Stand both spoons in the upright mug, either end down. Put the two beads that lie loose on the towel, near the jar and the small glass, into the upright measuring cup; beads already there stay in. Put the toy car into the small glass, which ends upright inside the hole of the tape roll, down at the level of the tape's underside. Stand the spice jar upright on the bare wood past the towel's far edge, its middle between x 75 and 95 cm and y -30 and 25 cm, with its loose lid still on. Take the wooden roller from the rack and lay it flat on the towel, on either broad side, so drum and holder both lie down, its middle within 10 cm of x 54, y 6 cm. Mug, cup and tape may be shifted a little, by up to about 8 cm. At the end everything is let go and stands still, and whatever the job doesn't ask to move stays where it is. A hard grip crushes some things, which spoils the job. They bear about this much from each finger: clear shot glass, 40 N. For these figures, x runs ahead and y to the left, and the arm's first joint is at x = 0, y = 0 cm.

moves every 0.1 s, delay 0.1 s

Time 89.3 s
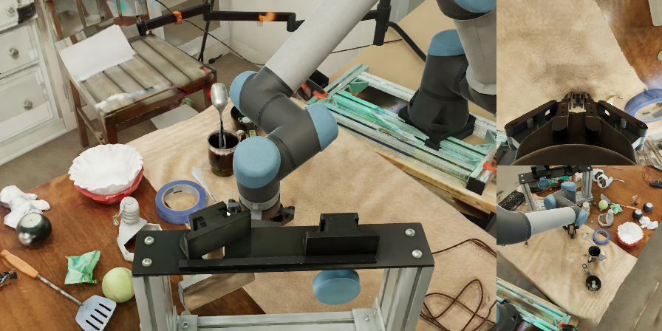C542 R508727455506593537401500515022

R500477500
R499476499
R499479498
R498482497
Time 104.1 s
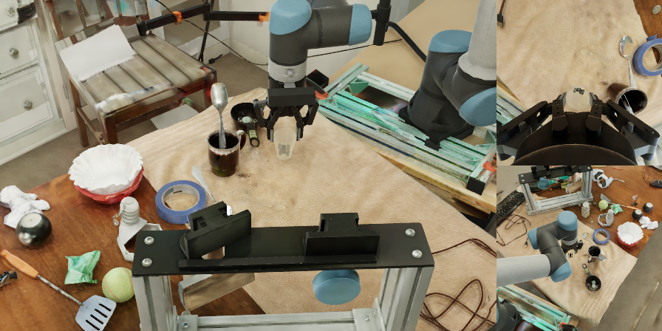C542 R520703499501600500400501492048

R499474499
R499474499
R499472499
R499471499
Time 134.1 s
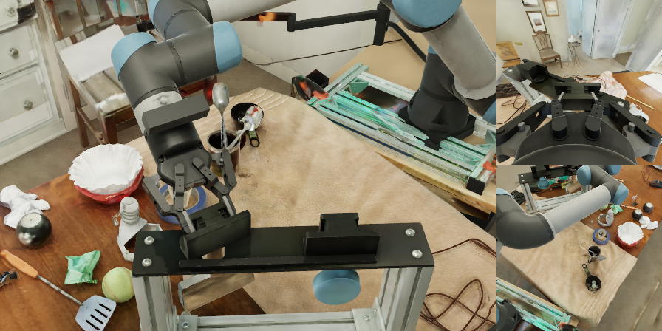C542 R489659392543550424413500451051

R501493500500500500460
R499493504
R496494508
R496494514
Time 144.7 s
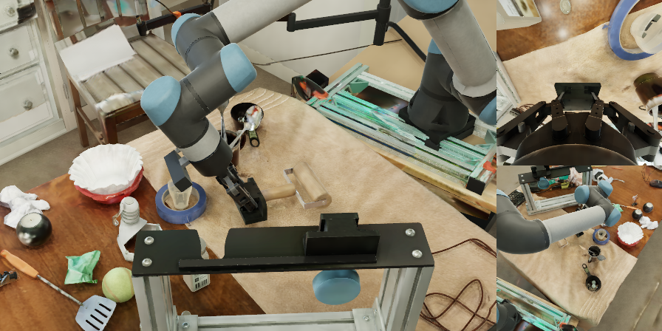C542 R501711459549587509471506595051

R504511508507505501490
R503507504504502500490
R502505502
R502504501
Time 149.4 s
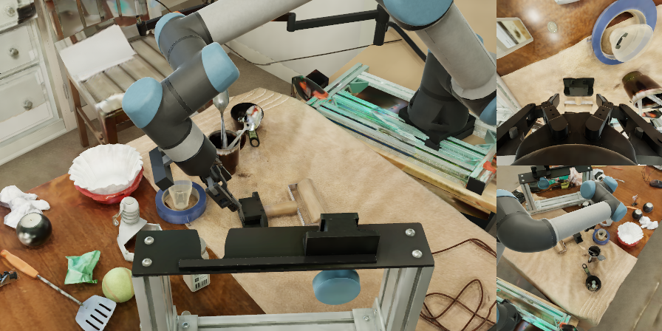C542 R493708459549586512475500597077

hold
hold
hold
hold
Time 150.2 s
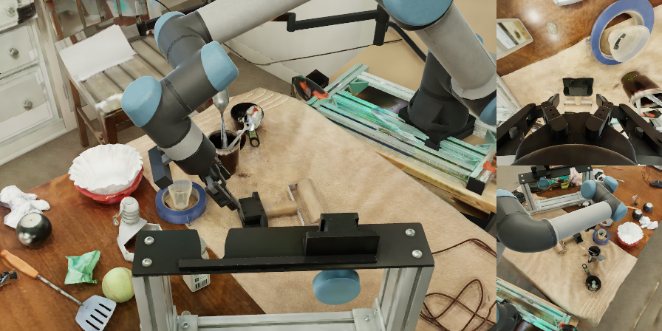C542 R493708459549587513475500597077

hold
hold
hold
hold
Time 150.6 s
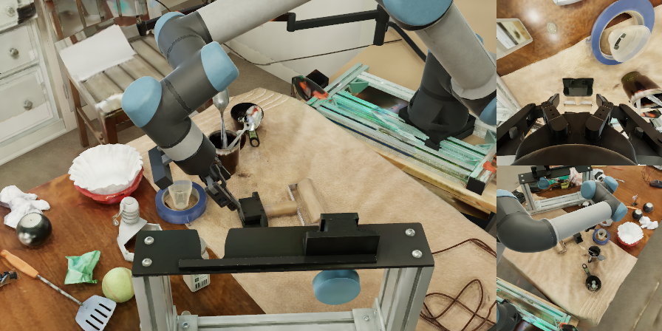C542 R493708459549587513475500597077

hold
hold
hold
hold
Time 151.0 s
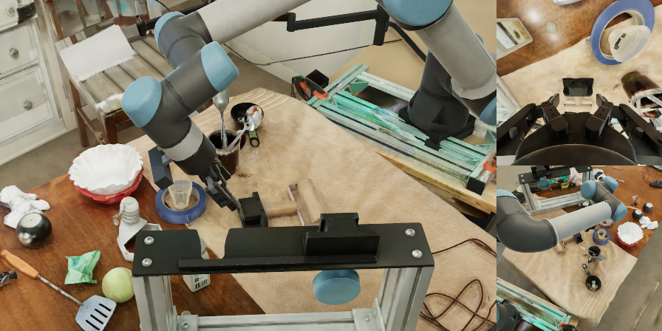C542 R493708459549586513475500597077

done
